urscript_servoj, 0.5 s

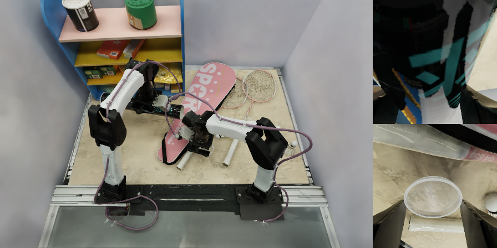R joints 49 105 71 -53 1 -27, 210 -84 42, 3 3 -100, 97 -26 2, 66. L joints -20 116 112 -86 -1 86, 371 218 155, -2 1 -100, -97 25 2, 66. Camera -166 10 954, 49 0 -87, 1 -100 0
servoj([0.8577, 1.8397, 1.2349, -0.9182, 0.0170, -0.4654]) # right
rq_move(58) # right
servoj([-0.3420, 2.0247, 1.9465, -1.5066, -0.0100, 1.5007]) # left
rq_move(59) # left

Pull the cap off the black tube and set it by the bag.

servoj([0.8569, 1.8368, 1.2245, -0.9545, 0.0134, -0.4571]) # right
rq_move(178) # right
rq_move(180) # left
